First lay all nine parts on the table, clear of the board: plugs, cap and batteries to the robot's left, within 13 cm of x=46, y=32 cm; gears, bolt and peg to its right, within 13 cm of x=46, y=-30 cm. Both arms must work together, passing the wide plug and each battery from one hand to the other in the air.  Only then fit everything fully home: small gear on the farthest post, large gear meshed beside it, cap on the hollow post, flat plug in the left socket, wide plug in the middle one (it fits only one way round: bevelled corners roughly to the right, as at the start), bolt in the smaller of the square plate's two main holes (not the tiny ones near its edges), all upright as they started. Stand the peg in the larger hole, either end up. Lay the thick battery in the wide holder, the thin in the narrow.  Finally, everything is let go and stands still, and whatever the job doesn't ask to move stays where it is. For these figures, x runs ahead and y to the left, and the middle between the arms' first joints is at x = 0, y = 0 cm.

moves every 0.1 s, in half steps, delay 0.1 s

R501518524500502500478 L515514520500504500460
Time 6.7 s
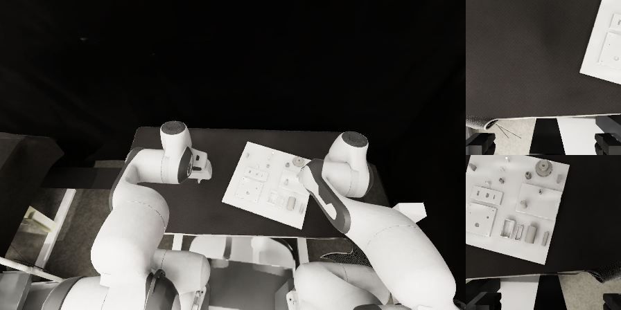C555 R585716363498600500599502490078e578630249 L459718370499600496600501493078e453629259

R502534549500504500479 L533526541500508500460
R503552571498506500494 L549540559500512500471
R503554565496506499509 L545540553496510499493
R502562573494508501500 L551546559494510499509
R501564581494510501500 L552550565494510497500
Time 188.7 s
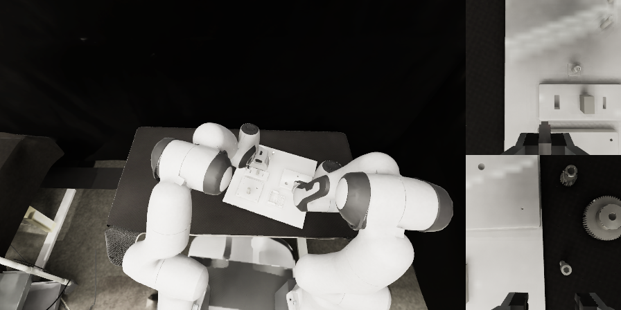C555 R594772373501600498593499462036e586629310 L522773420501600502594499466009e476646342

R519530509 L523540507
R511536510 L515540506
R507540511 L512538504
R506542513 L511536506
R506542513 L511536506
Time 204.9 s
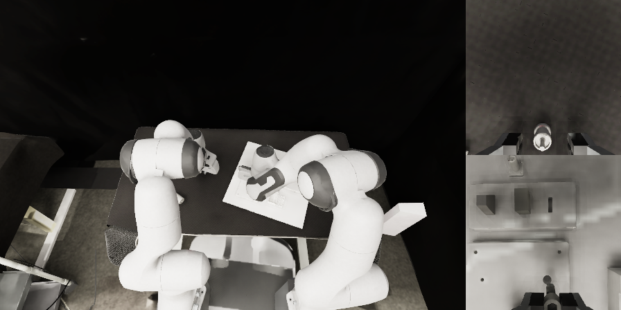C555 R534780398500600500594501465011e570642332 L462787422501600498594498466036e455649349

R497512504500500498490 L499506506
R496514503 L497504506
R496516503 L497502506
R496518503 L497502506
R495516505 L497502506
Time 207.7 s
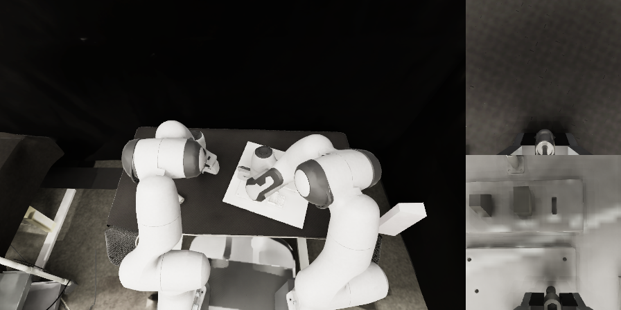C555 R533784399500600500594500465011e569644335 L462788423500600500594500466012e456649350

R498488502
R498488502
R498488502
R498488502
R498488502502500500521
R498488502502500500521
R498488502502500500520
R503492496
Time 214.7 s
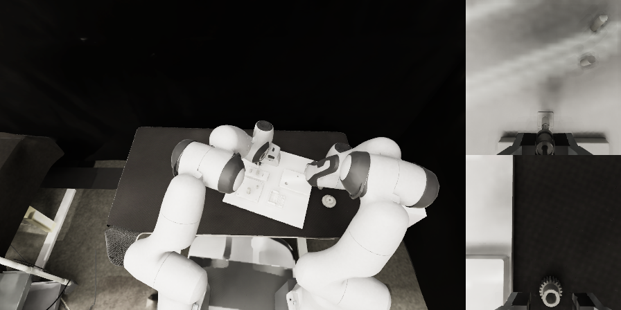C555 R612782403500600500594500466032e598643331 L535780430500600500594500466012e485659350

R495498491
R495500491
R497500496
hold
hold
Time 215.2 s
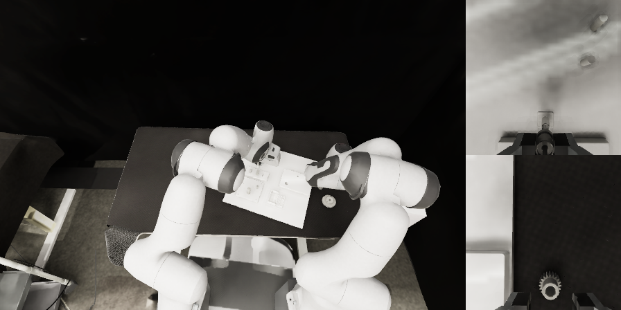C555 R611781402500600500594500466032e598642330 L535780430500600500594500466012e485659350

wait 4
R502510500500500500507 L500504502
R502518500500500500507 L499506504
R502526502500500500506 L501508504
R502530502 L501510506
R502532502 L501510506
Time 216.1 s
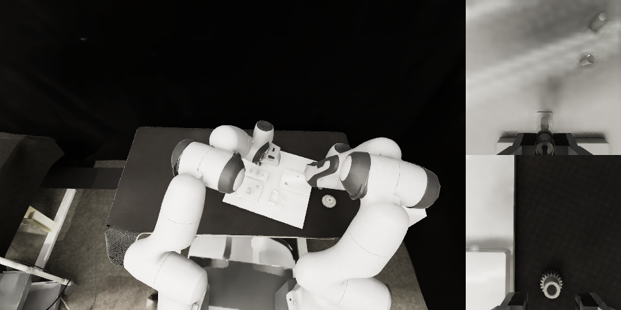C555 R611782402500600499594500466037e598642331 L535780430500600500594500466012e485659350

R503536504 L501510506
R503536504 L501508506
R503534506 L501508504
R505532509 L499508504
R505528509 L499506504
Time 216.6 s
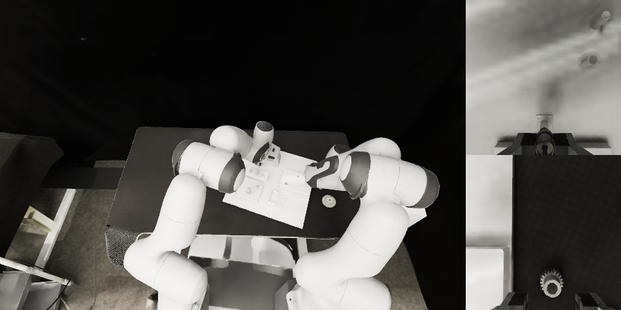C555 R611783401499600498594500466037e598643331 L535782431500600500594500466012e485660351

R505528511 L499506504
R507526511 L499508504
R507520511 L501508504
R505512511 L499510504
R503504508 L499510504
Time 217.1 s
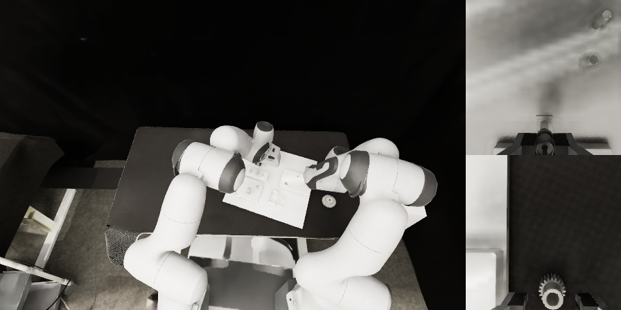C555 R611787402499600499594501466037e599645333 L535782431500600500594500466012e485660351

R501496504 L499512504
R502494500 L499514504
R500492498 L499514504
R501494496 L499514504
R501494496 L499514504
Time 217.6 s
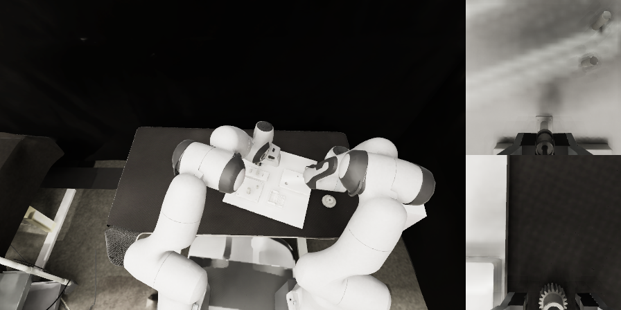C555 R611787403500600500594500467037e599646334 L536782431500600500594500466012e485661351

R501494496 L499514504
R501494496 L500514502
R501494496 L500514502
R501494496 L500508500
R499494496
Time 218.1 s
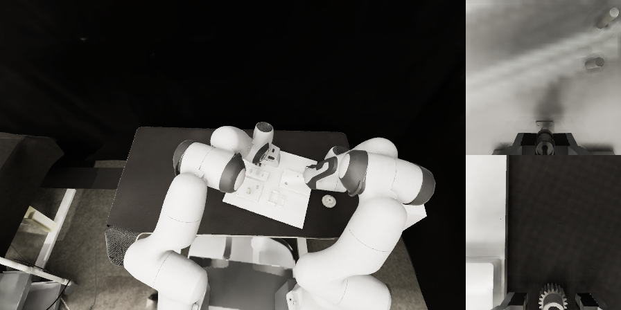C555 R612787403500600500594500467037e599646334 L536784431500600499594500467012e485662352

R499494496
R499494496
R499494496
R499496494
R499496494
R499498494
R499498494
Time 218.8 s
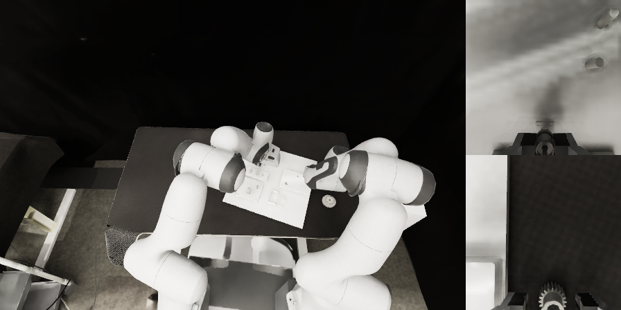C555 R612786403500600500594500466037e599646334 L536784431500600500594500467012e485662352

hold
hold
hold
hold
hold
R500502502500500500462 L498500498500502498521
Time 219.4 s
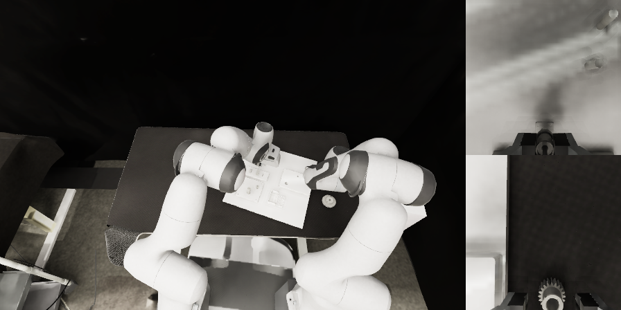C555 R611786402500600500594500467037e599645333 L536784432500600500594500467012e485662352

R500502502500500500462 L498500498500502498521
R500502502500500500476 L498500498500500498520
R500502502500500500485 L498496498
R500502502500500500485 L498490498
R500502502500500500485 L500484500
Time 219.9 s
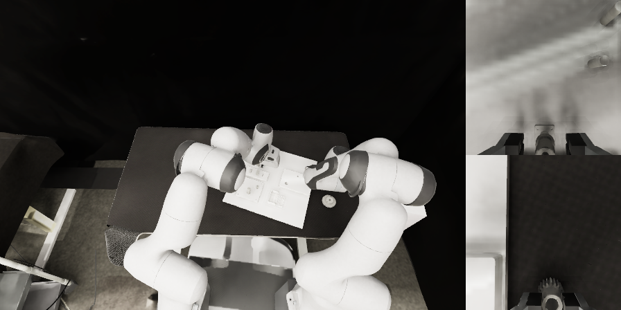C555 R611786402500600500594500466015e599645333 L535785431500600500594500466033e485663352

L500484498
L500486498
L500486498
L498466498
L499446496
R500480500 L487430494498494502500
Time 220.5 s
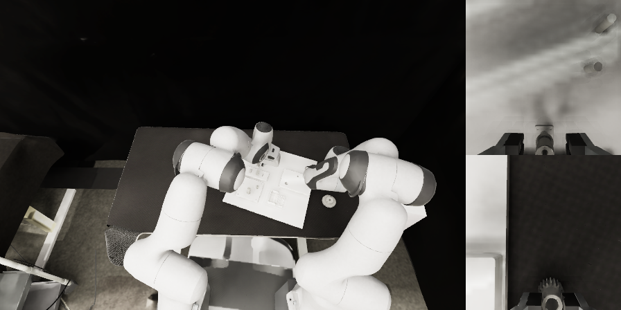C555 R611786402500600500594500466015e599645333 L536782433501600501594499466033e484660351

R500456500 L473420490496490503500
R493440507 L443436486496478503500
R484430512 L420456483496468501500
R476428515 L402478481496462499500
R478448511 L422494479496468499500
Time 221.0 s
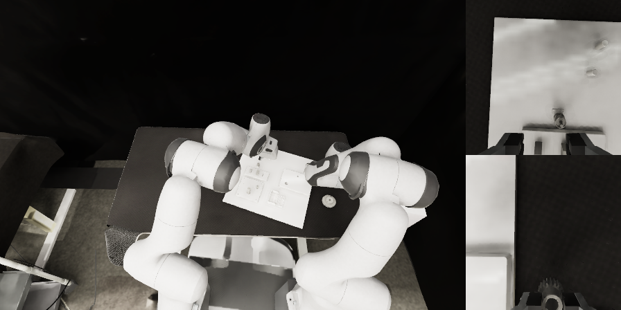C555 R611779404501600499594499467015e597642330 L527771433500600501597500475033e480653347

R461462523 L424500482498468500500
R445472537 L425500484498464500500
R428476553 L417500485500460498500
R439482548 L435498487500468498500
R436484556 L431498489500466498500
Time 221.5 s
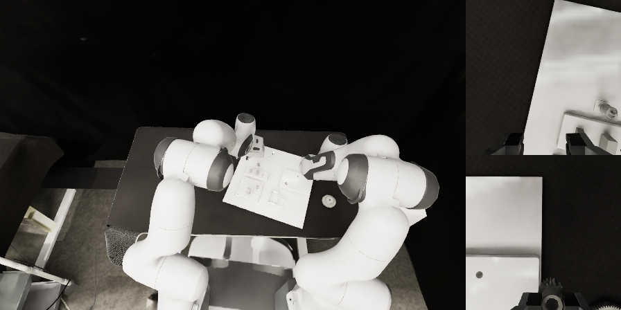C555 R602772409502600500594498467015e593639328 L512771432499600500600501492033e475649345

R437490560 L427498488500464498500
R430492567 L417498489500460498500
R444500557 L435498489500468498500
R437506562 L429500488500466498500
R435514566499502506490 L427500488500464498500
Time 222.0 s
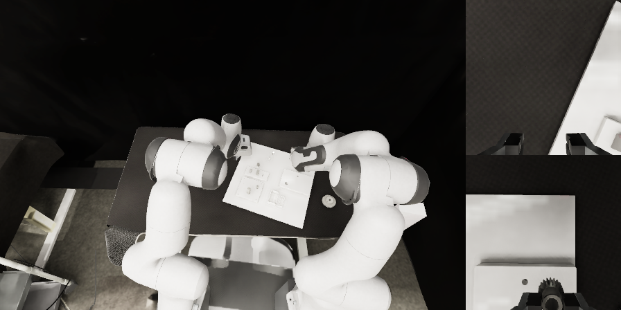C555 R592768417502600500594498467015e589640330 L498771431500600499600500509033e471646344

R427516575499504506490 L417502489502460498500
R441518565499502506490 L435500491502468498500
R437520566 L431502491502466498500
R434520570 L429502490500464498500
R427518577 L418502491500460498500
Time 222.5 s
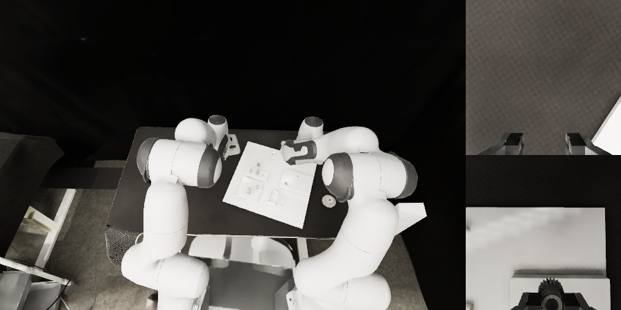C555 R582767426502600500594498466015e586643334 L484772430500600500597500526033e467644343

R439518564 L436502493500466498500
R436520568 L432502495502466498500
R434524570 L428504494502464498500
R427524577 L418506493502460498500
R439524564 L436504493502468498500
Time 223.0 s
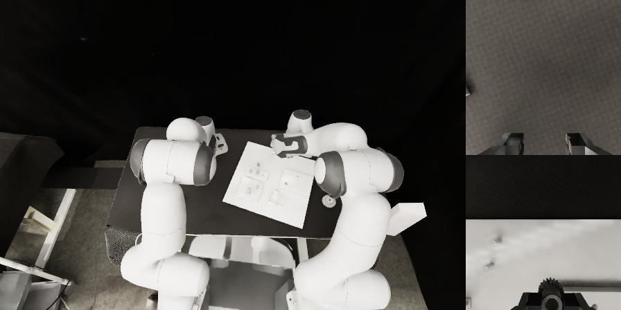C555 R571767436501600500594499466015e583648340 L469773429500600499590500543033e463644343

R437532566 L432504495502466498500
R436540568 L430506495502464498500
R429544575 L420508495500460498500
R443542563 L436506495500468500500
R461548547 L434510497502466500500
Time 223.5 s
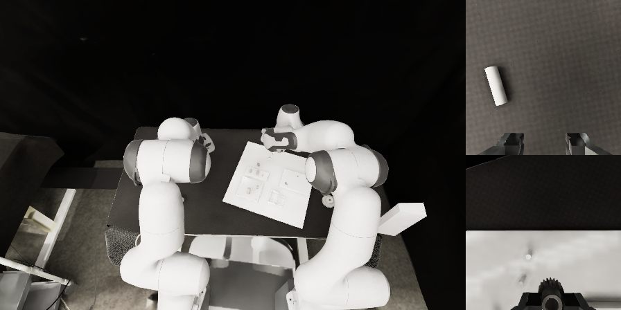C555 R560769445501600500594499466015e579655346 L454775428500600499581500558033e460644344

R482550532 L439514500502466500500
R493550521 L441518500502466498500
R498546518 L445522501502470498500
R496538518 L453522504502474500500
R496530518 L467530506500478500500
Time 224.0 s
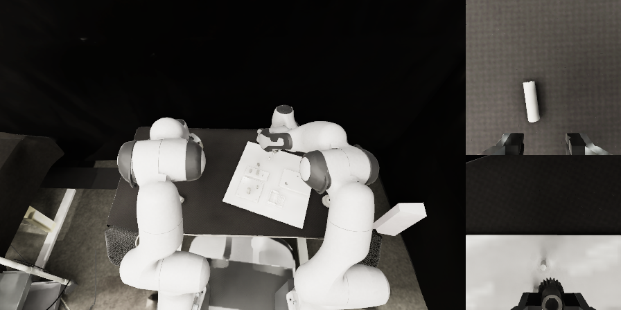C555 R558775447501600499594499466015e578660349 L443775427501600500572499570033e456644344

R496524518 L479534509500482500500
R496520518 L488538511500484500500
R496518518 L490538513502486500500
R496518518 L490538515502486500500
R496518516 L490536515502488500500
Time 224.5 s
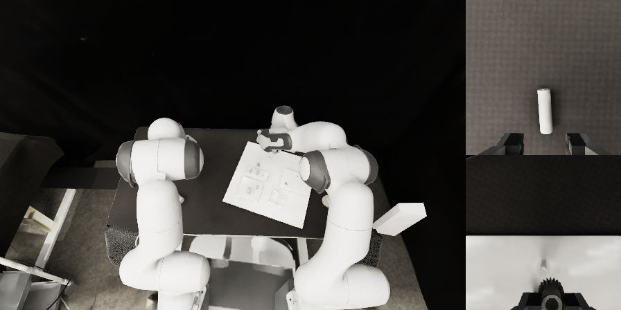C555 R558776448500600499594499466015e578661350 L441779426501600500568500573033e455645345

R496516512 L488536517502488500500
R497510508 L492530517502488500500
R497502504 L493524519502490500500
R498496502 L497520520502490500500
R500492500 L499518520502490500500
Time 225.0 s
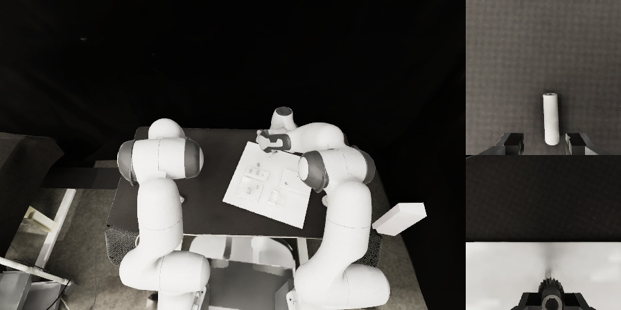C555 R557778450500600500594500466015e578664352 L439781425501600500567500574033e455647347

R500494498 L499516520500492500500
R503496494 L499516520500492500500
R503496494 L500516518500494500500
R503496494 L500514512
R501496494 L501508508
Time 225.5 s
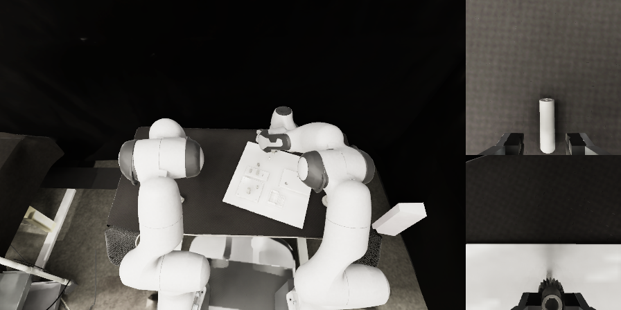C555 R557778450500600500594500466015e578664352 L439783427501600500564499577033e455648348

R501496494 L502502502
R501496494 L502496500
R501496494 L503494496
R501496494 L501494496
R501496494 L501494494
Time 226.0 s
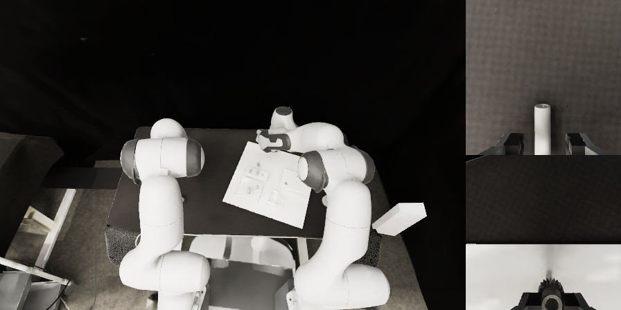C555 R557778450500600500594500466015e578664352 L439784428501600500564499577033e455650350

R501496494 L499494494
R501496494 L499494494
R501496494 L499494494
R501496496 L501494494
L501494494
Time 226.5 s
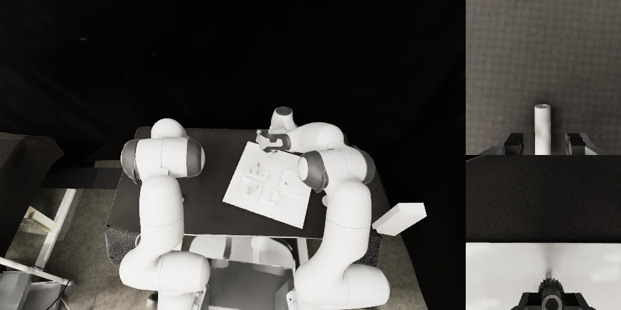C555 R557778449500600500594500466015e578663351 L439784428501600500564499577033e456650350

L501494494
L501494494
L501494494
L501496494
L501498496
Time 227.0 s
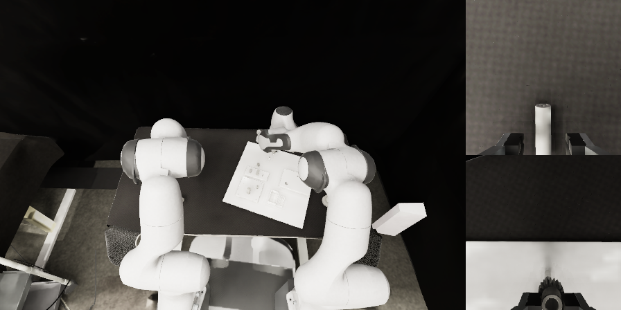C555 R557777449500600500594500466015e578663351 L439783428501600500564499577033e456649349

hold
hold
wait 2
R499504504500502500490 L500512502500500500505
R499506506 L500522502500500500505
R499508508 L500528502500500500505
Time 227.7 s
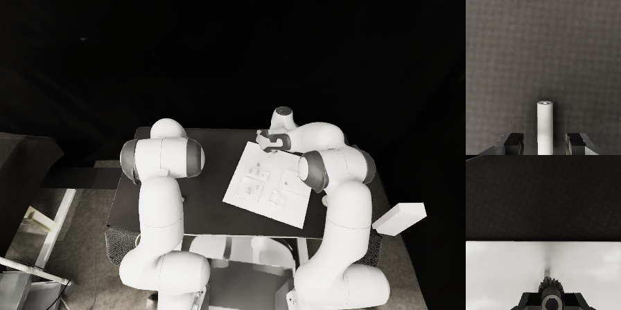C555 R558778449500600500594500466015e578663351 L439783427501600500564500577035e456649349

R497508508 L499532504
R497510508 L499534506
R497510508 L499536508
R497512508 L499534510
R497512508 L498530514
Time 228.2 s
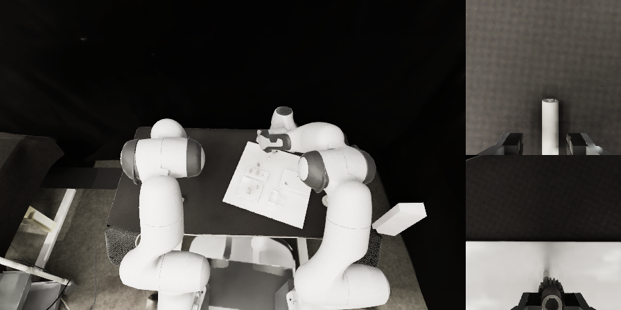C555 R558778449500600500594500466015e578663351 L439785426501600498564501577035e456649350

R497514508 L500526516
R495514507 L500524516
R495516507 L500522518
R495516507 L500522518
R495518507 L498522516
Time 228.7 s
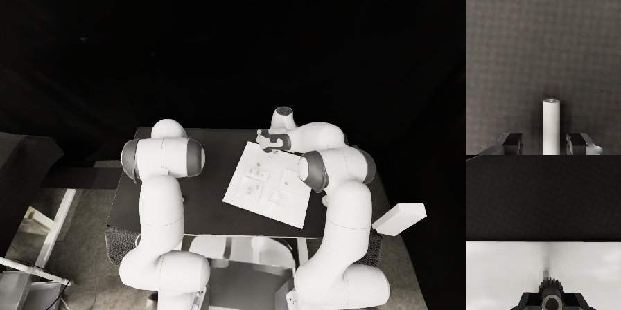C555 R558778449500600500594500466015e578663351 L439786426501600499564500577035e456650350

R495520507 L498518514
R495520507 L496510512
R495522507 L495502507
R495522507 L496496503
R495522509 L498494500
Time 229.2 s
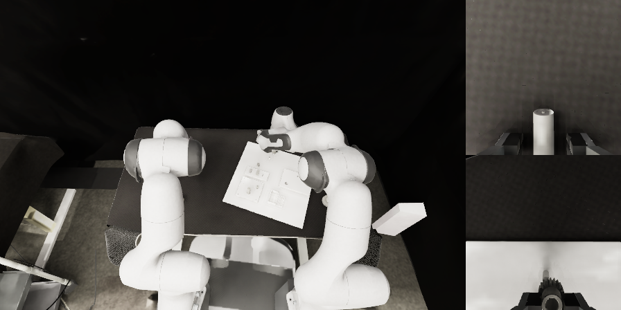C555 R558778449500600499594500466015e578663351 L439789428500600500564500577035e456653352

R495522509 L501494496
R495522509 L503494494
R495522509 L503494494
R494522511 L503494494
R494520511 L503494494
R494520511 L501494494
R494520511 L501494494
R494518511 L501494494
R494518513 L501494494
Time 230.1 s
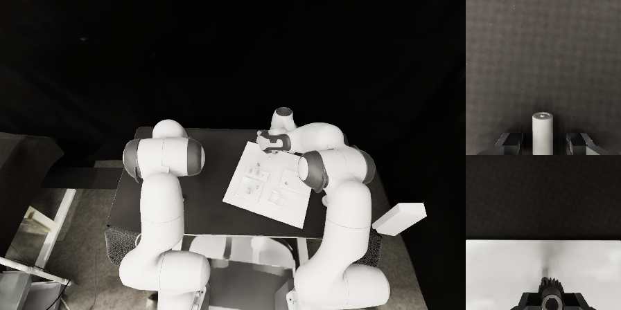C555 R558779448500600499594499466015e578664352 L439789428501600500564499577035e455653352

R496512514 L501494494
R496508514 L501496494
R497508510 L501496494
R497508506 L501498496
R500506502
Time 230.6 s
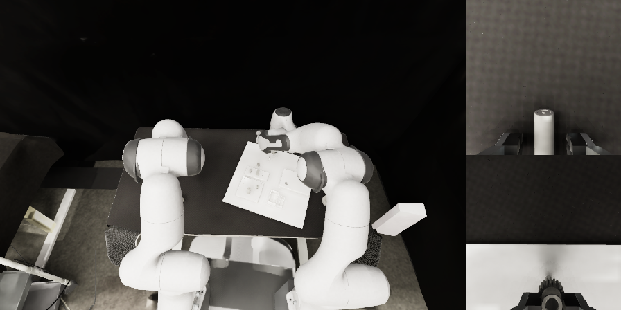C555 R557781450500600500594500466015e577665353 L439788428501600500564499577035e455652352

hold
R502494498
R500488498
R500488498
R501490496
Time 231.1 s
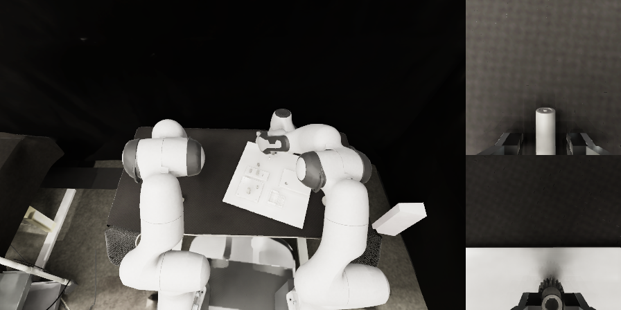C555 R557782451500600500594500465015e577666353 L439788428501600500564499577035e455652352

R501490496
R501490496
R501490494
R501490494
R501490494
R501492494
R501492494
R501496494
R501500494
R501504494
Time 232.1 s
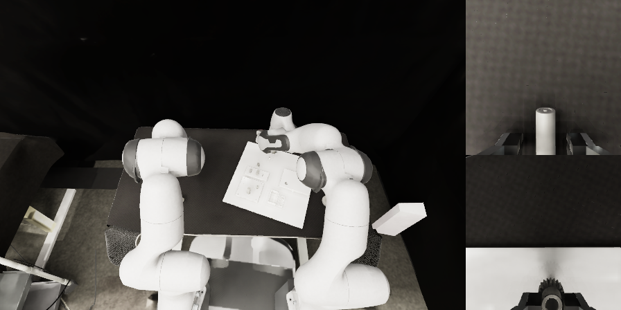C555 R557780451500600501594500465015e577665353 L439788428501600500564499577035e455652352

R501508494
R501508494
R500506498
hold
hold
